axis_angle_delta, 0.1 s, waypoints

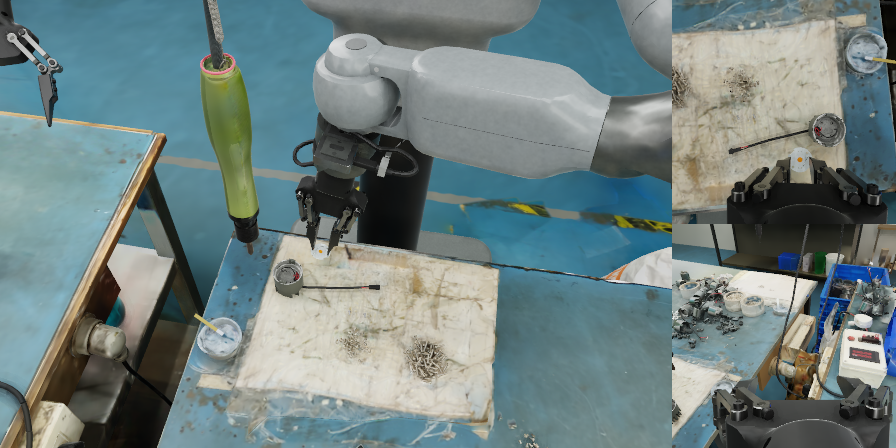R 301 -444 291, 76 33 -57, 40 -92 1, 89. L 260 -82 82, 12 -13 -98, -9 -99 12, 22. Camera 735 26 782, -59 -11 -80, -18 98 0

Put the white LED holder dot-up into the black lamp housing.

left position: 1.0 -1.8 -0.1; rotation: -0.92 -0.33 0.21 0.7; gripper: 1.6
